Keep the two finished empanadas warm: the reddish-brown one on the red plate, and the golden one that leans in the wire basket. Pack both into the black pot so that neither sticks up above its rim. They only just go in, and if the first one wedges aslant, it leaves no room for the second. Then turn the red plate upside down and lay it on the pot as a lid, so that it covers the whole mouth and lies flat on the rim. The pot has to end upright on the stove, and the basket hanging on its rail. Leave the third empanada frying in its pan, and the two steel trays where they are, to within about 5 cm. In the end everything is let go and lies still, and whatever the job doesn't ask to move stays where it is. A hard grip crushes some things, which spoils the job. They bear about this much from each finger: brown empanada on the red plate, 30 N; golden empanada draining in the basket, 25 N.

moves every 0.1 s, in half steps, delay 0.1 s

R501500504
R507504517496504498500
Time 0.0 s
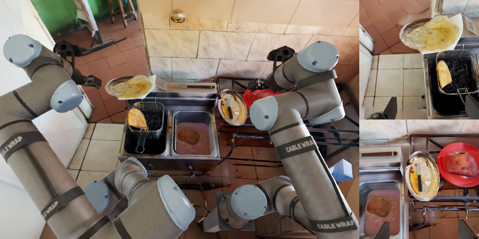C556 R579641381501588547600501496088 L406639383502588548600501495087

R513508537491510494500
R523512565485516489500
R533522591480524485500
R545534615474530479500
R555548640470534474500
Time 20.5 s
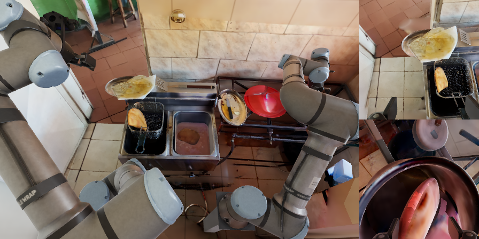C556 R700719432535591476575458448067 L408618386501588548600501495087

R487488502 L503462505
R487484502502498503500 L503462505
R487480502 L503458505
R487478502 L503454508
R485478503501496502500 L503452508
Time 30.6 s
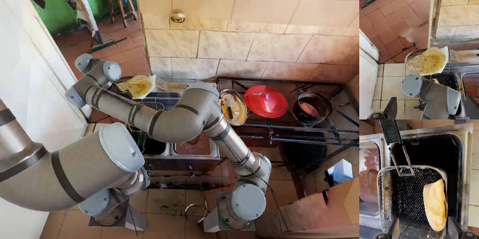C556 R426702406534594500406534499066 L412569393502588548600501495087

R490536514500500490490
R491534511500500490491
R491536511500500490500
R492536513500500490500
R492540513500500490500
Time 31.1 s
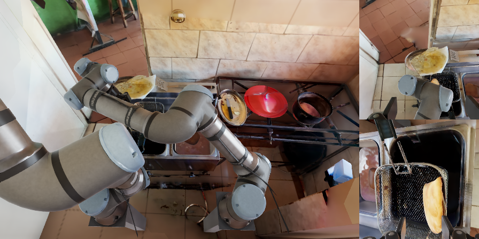C556 R425708408539592500408539499050 L412569393502588548600501495087

R490542514500500490500
R490542514500500490500
R489544515499500488500
R489544515501498487500
R489538512500498490500
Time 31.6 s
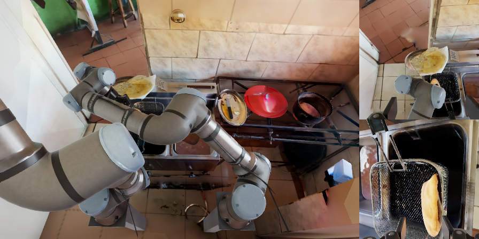C556 R424714410544590500410544499050 L412569393502588548600501495087

R495538511500498490500
R501540509500500493500
R506540508500500493500
R507540507
R507538507
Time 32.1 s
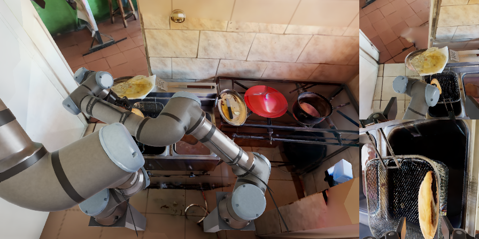C556 R423720411548588500412548498050 L412569393502588548600501495087

R507534507502500496500
R507532507
R506530505502500496500
R506526505
R506524505
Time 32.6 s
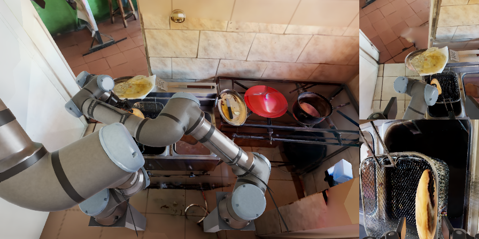C556 R424725412550587501413550498050 L412569393502588548600501495087

R505518504501500497500
R505516504
R507514503
R507514503
R508514502
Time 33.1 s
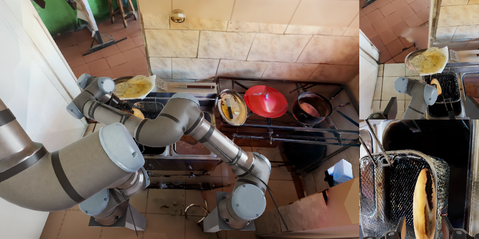C556 R425728412551586501414551498050 L412569393502588548600501495087

R508512502
R508510502
R507506503
R507502503
R504500502
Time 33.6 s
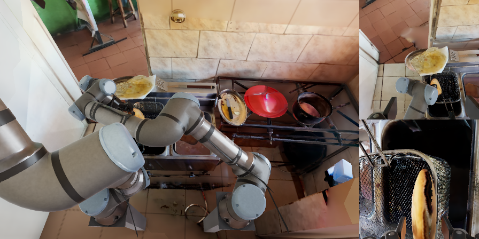C556 R426731412551586501414551499050 L412569393502588548600501495087

R504500502
R504500502
R504500502
R504500502
R504500502
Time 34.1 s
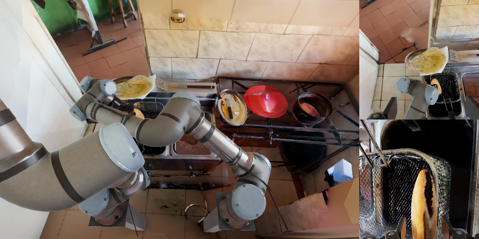C556 R426732412551586501414551499050 L412569393502588548600501495087

R504500502
R504500502
R504500502
R504500502
R504498502
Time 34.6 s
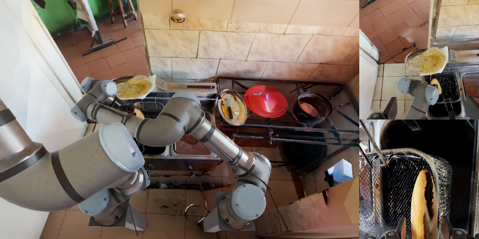C556 R427733412551586501414551499050 L412569393502588548600501495087

R502496503
R502496503
R501494502
R501494502
R501494502
R499496503
